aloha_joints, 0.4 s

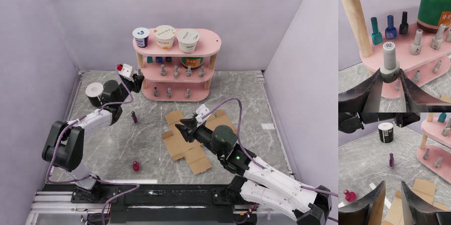R joints 51 44 36 7 4 0, 207 -59 289, 67 74 -2, 74 -67 0, 27. L joints -19 94 55 44 9 0, 473 121 259, 88 -47 8, -47 -88 0, 25. Camera -187 -25 966, 54 1 -84, 1 -100 0
[-0.339, 1.637, 0.956, 0.760, 0.163, 0.001, 0.29, 0.895, 0.773, 0.624, 0.122, 0.068, 0.007, 0.31]

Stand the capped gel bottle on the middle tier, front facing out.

[-0.357, 1.921, 1.223, 0.740, 0.169, 0.001, 0.00, 0.904, 0.776, 0.620, 0.129, 0.060, 0.008, 0.30]
